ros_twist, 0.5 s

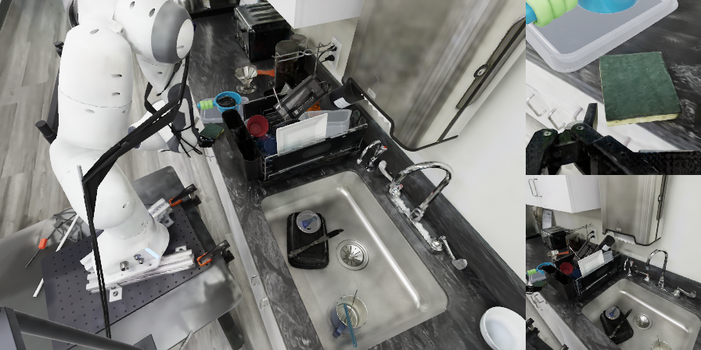R 357 330 21, 73 30 -61, 37 -93 -2, 88. Camera 120 -489 841, 32 51 -80, 85 -53 0

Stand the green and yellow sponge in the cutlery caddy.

twist: {linear: {x: 0.007, y: 0.003, z: -0.005}, angular: {x: 0.00, y: 0.00, z: 0.00}}
gripper: {position: 0.088}
